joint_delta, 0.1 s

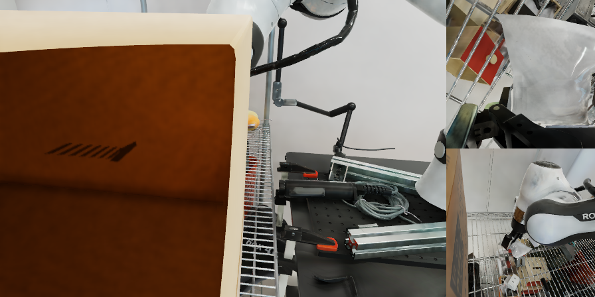R joints -3 61 27 -85 -34 137 2, 660 222 24, -2 -1 -100, -60 80 1, 89. Camera 402 604 482, 16 -88 -45, -98 -17 0

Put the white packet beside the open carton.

R504517494513494515501501
